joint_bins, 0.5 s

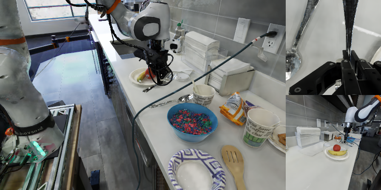R joints 10 11 6 -129 -3 142 -7, 523 151 69, 2 -1 -100, -42 91 -2, 9. Camera 296 -535 472, 16 82 -55, 97 -22 -4

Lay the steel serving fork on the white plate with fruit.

155 139 145 159 121 107 159 1
